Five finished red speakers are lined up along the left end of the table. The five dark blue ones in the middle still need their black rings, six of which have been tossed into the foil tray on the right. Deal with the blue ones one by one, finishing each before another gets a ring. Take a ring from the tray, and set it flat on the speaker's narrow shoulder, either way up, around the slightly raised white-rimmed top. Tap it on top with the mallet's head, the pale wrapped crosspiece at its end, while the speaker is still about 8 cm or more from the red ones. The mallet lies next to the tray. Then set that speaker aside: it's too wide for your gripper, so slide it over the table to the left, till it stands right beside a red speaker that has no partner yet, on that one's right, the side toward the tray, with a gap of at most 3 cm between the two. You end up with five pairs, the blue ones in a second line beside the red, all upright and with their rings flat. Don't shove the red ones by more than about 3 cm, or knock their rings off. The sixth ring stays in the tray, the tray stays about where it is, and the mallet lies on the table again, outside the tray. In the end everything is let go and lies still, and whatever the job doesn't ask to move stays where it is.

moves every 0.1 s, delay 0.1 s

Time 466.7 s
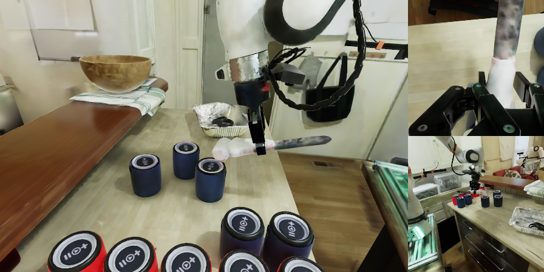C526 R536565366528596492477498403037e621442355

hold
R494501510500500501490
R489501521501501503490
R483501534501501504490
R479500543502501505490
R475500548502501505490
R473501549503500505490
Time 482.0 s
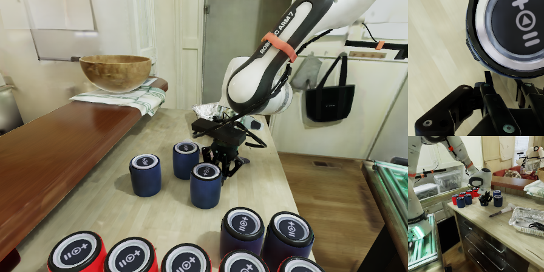C526 R509602374483596477419499558023e598458362

R467506462498505500500
R466507463498505500500
R466507464499505499500
R465507465499504499500
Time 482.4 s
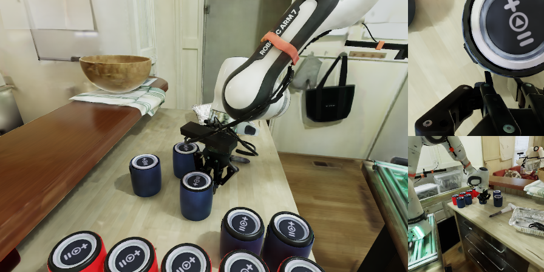C526 R503601364481596477421499561023e596459358

R465508466499504499500
R465508468500503499500
R466508469
R466508470
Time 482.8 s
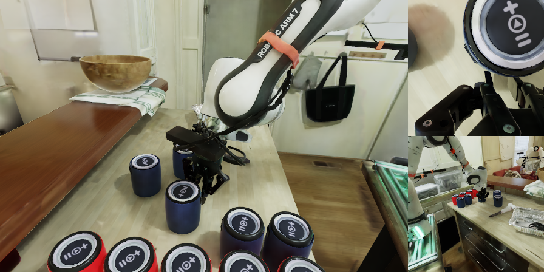C526 R495600355480595477422499563023e593460354

R473509478
R474509480
R476509483
R477509484
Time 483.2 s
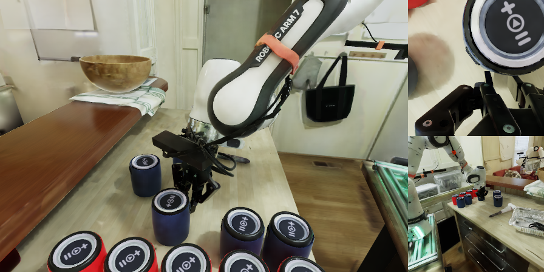C526 R490599348480595478423498563023e591463351

R480509486
R481509486
R483509487
R484509488
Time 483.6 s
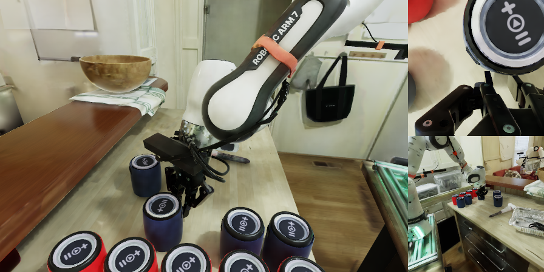C526 R487599345479595478423498563023e589464349

R485508488
R485508488
R485508488
R486509490
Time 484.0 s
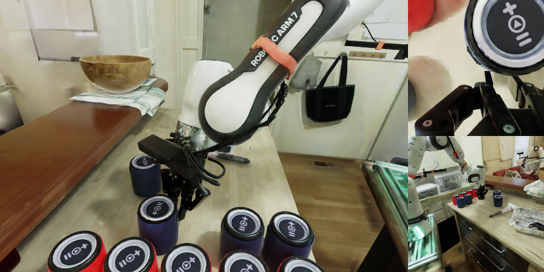C526 R485599343479595478423498563023e589465348

R488509492
R490509494
R491509495
R491509496
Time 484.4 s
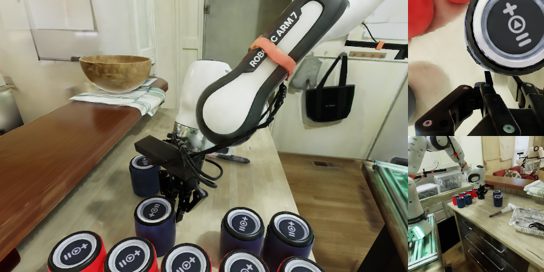C526 R484599342479595478423498563023e588466348

R491509496
R491508496
R493506497
R495503498
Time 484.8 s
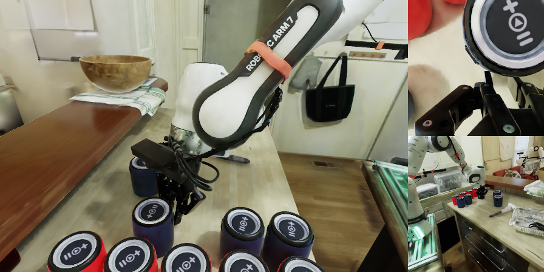C526 R483601341481596478423500564023e587467348

R496501499
R498500499
R499499500
hold
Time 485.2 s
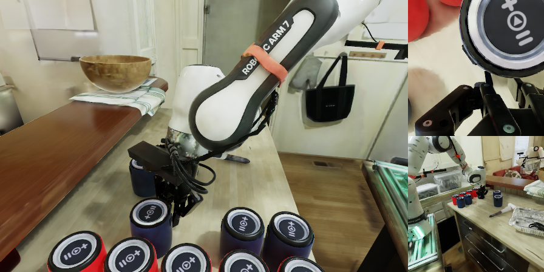C526 R482602341482596478423500564023e586468348

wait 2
R505489505
R509479510
R514457514
R520435517
R526426518500494500500
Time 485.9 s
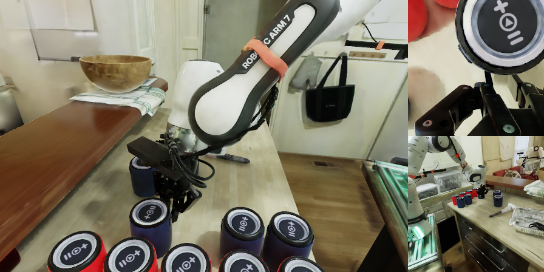C526 R480596343480595478423499564023e589465348

R532425517500488499500
R535437521501481499500
R535450526502475499500
R534466534503472499500
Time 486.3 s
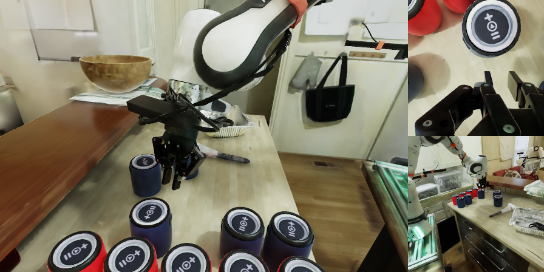C526 R484575347484596476415499553023e597456350

R532477540503470499500
R529487544502470500500
R525491547501471500500
R520494537501477500500
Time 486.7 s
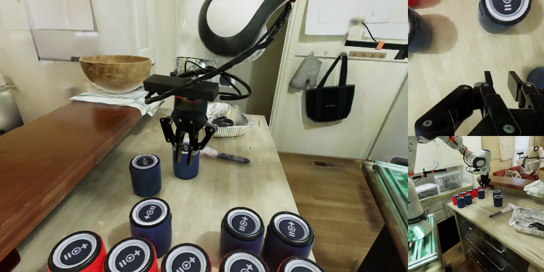C526 R490570360491596475404499528023e601453354

R518495537501477500500
R517496538501476500500
R514497531500479500500
R513498536500478500500
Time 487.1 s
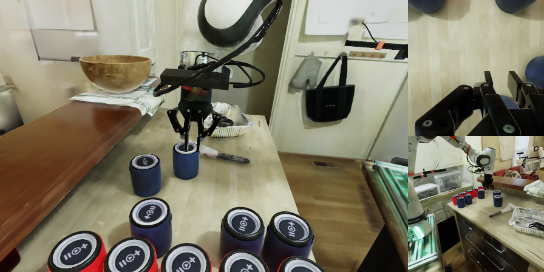C526 R494568371497597476400499509023e602454358

R513500540500476500500
R511501534500479500500
R511502538500478501500
R512501541500476500500
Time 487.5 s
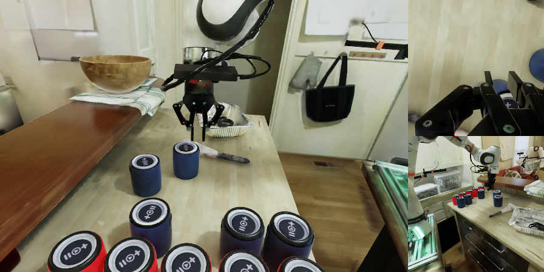C526 R497567382501597477401499490023e601455362

R511501534500479500500
R511500538500478500500
R512500540500476500500
R511501534500479500500
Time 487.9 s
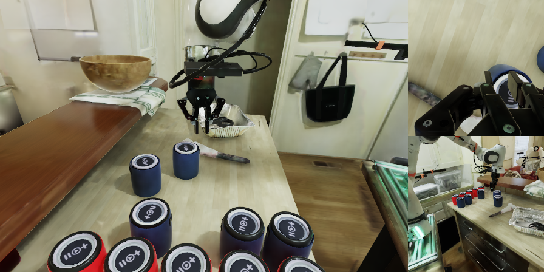C526 R500567393506598479404499470023e600456366

R511500538500478500500
R512500541500476500500
R510500534500479500500
R511500538500478500500
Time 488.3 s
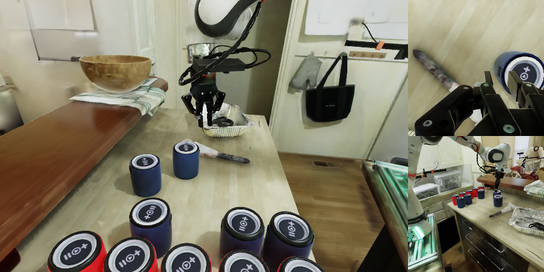C526 R503566404510598482412500453023e600458369

R512501540500476500500
R510501534500479500500
R511501537499478501500
R511500541499476501500
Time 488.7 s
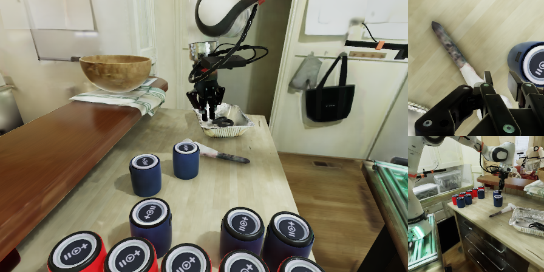C526 R505566414512598485422500437023e599461373

R510500534498479501500
R511500538498478501500
R511500540498476501500
R509500534499479501500
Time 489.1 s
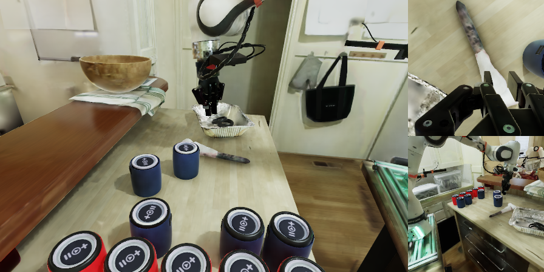C526 R508565426514598488436500423023e599463377

R510500537499478501500
R510500539498476501500
R509500532498478501500
R509500536498477502500
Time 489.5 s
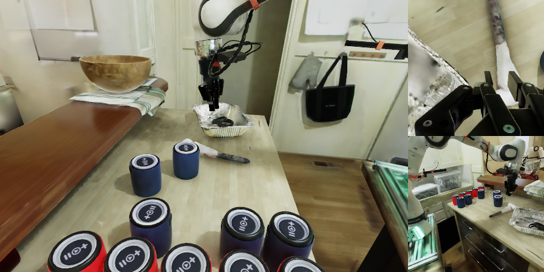C526 R511565437515598491451500413023e599465380

R510500539498475502500
R508500533498479501500
R509500536498478501500
R509500539498476502500
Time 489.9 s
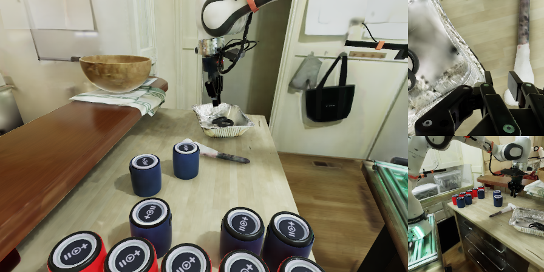C526 R514564448516599494468499405023e599468384

R507500532498478502500
R508501536498477502500
R509502539498475501500
R507502531498478501500
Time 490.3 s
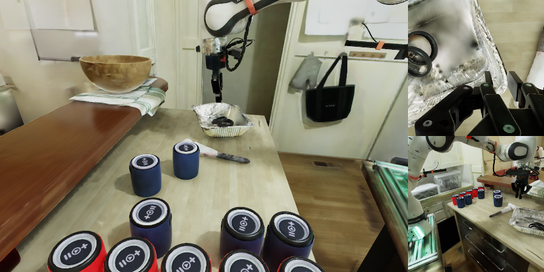C526 R517564459515599497488499401023e599471388

R507505534498477501500
R507508537498474502500
R505507530498479502500
R506511533498477502500
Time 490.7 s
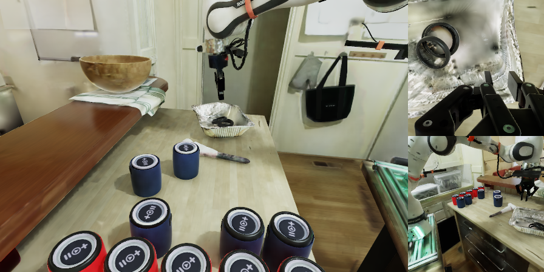C526 R520565469515599500508499400023e599475393

R506514534499476502500
R503513529499478502500
R502515527499480503500
R500516525499481503500
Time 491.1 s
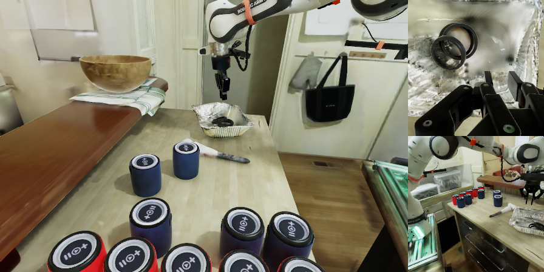C526 R523568477515599502525498403023e600479397

R499515523500482504500
R499514521500484504500
R498511517500486503500
R498509514500488503500
